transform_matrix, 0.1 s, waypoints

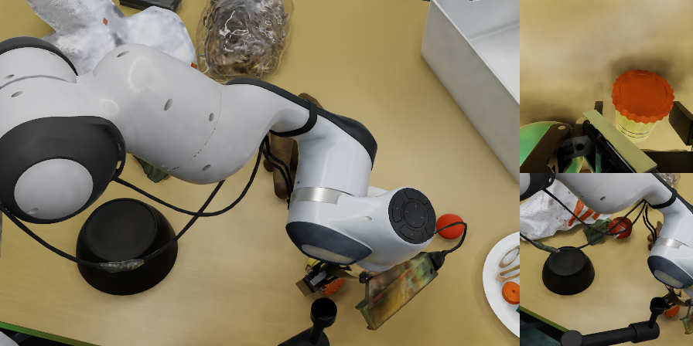R 369 -376 24, 20 32 -93, -84 55 0, 61. Camera -236 -450 1124, 56 17 -81, 28 -96 0
matrix: -0.506 -0.838 0.204 0.369 -0.775 0.546 0.319 -0.376 -0.379 0.003 -0.925 0.024; gripper: 0.061

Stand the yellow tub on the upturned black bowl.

matrix: -0.507 -0.838 0.202 0.368 -0.775 0.545 0.319 -0.377 -0.377 0.005 -0.926 0.023; gripper: 0.022
